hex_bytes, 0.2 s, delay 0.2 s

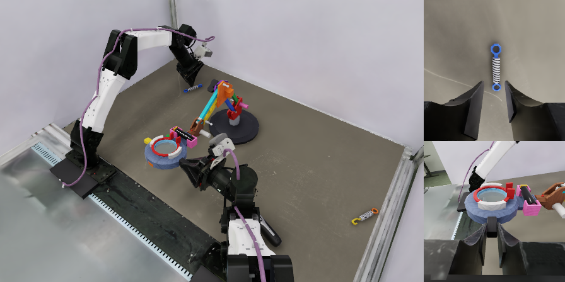R -70 590 471, -76 -12 64, 63 14 76, 16. L -101 728 1049, 37 90 24, 54 0 -84, 35. Camera 776, 0 73 68, 100 1 0

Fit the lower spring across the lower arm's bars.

800800800800800800FFF7F27FF8338087F780798C
